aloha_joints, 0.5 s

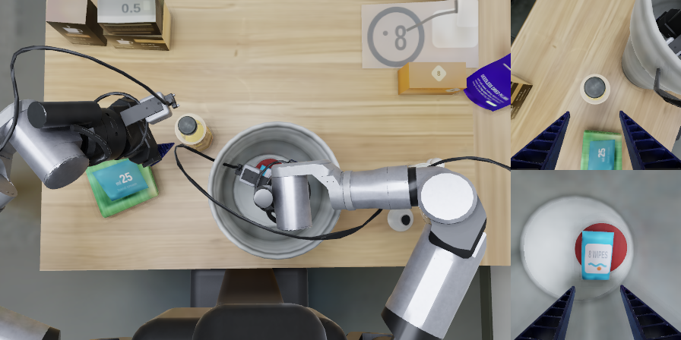R joints -91 -49 96 -118 -72 67 -62, 297 -102 82, 10 4 -99, 92 -37 7, 61. L joints -88 86 -68 -109 112 60 110, 406 154 293, 21 -46 -86, -91 -42 0, 67. Camera 278 -12 1111, 5 -2 -100, -1 -100 2
[-1.529, 1.497, -1.195, -1.906, 1.946, 1.049, 1.922, 0.64, -1.589, -0.858, 1.671, -2.068, -1.258, 1.162, -1.088, 0.59]

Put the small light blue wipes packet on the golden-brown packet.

[-1.529, 1.497, -1.195, -1.906, 1.946, 1.049, 1.922, 0.64, -1.563, -0.836, 1.688, -2.037, -1.229, 1.144, -1.088, 0.58]
